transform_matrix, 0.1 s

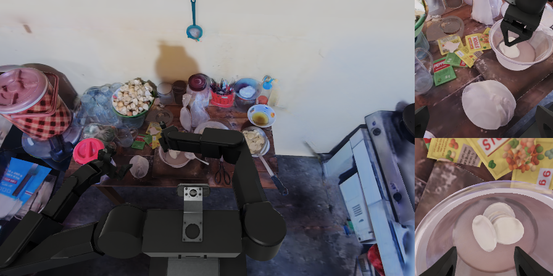R 472 139 109, 14 8 -99, 49 -87 0, 53. L 341 331 228, 66 -49 -57, -59 -80 0, 99. Camera -131 -30 1219, 51 -1 -86, 1 -100 1
right matrix: 0.862 0.488 0.136 0.472 0.482 -0.873 0.075 0.139 0.155 0.001 -0.988 0.109; gripper: 0.053
left matrix: 0.460 -0.595 0.659 0.341 -0.343 -0.804 -0.486 0.331 0.819 -0.003 -0.574 0.228; gripper: 0.099

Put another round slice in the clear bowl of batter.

right matrix: 0.882 0.456 0.115 0.490 0.452 -0.890 0.061 0.096 0.130 -0.002 -0.991 0.149; gripper: 0.054
left matrix: 0.460 -0.595 0.659 0.341 -0.343 -0.804 -0.486 0.331 0.819 -0.002 -0.574 0.228
